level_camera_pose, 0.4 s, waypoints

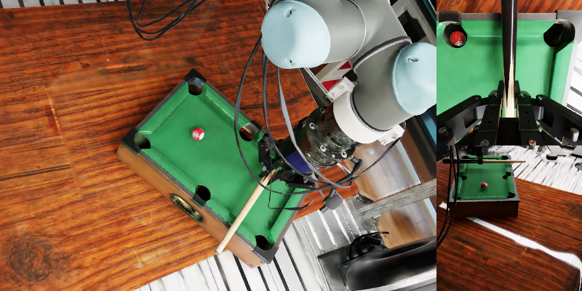R 389 665 295, 1 100 2, 83 0 -56, 15. Camera 762, 35 83 42, 92 -39 0
R597666324501600502583500444015

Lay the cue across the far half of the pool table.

R597667324501600502583500444000
